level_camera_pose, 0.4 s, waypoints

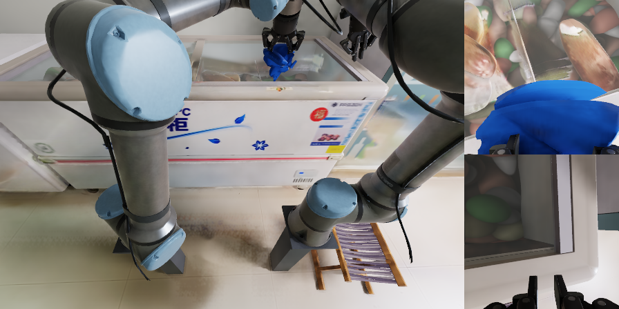R 511 263 795, 40 91 11, 91 -41 0, 19. L 185 247 759, 12 88 45, 96 0 -27, 59. Camera 1220, 1 73 68, 100 -1 0
R628566449540591511591459500019 L546562440512588545596500473059

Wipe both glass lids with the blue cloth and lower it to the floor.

R643570463550587501587450502000 L533564408510594532596500472019
